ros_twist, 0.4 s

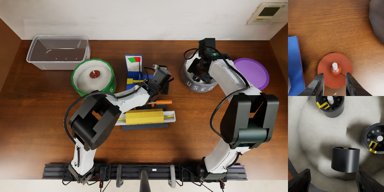R 457 -264 114, 38 -14 -91, -55 -83 -10, 54. L 419 -85 66, 59 -30 -75, -24 -95 19, 26. Camera 43 1 785, 39 1 -92, 1 -100 0

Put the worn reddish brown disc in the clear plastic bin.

right_twist: {linear: {x: 0.000, y: -0.002, z: -0.015}, angular: {x: -0.01, y: 0.03, z: -0.01}}
right_gripper: {position: 0.055}
left_twist: {linear: {x: -0.002, y: 0.003, z: -0.002}, angular: {x: 0.00, y: 0.00, z: 0.00}}
left_gripper: {position: 0.026}
